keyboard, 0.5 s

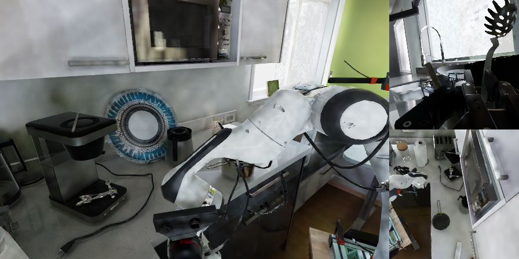R -15 381 171, 5 -29 -96, -99 13 -9, 22. Camera 561, 0 36 93, 100 0 0

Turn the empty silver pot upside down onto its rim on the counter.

> a1 r7 w38 k1 e1 x1
